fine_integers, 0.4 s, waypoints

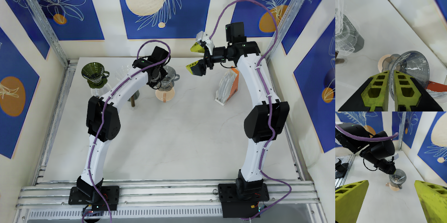R 452 -96 328, 23 90 -38, 97 -24 0, 92. L 497 47 159, 55 -5 -83, 50 -78 38, 5. Camera -170 3 967, 51 -1 -86, -2 -100 -1
45213,-9610,32824,-17003,-13220,-11425,9203,49722,4664,15871,26459,9139,7653,546

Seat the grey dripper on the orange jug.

45207,-9601,32880,-17078,-13264,-11353,9280,49523,4498,15726,26455,9184,7663,0
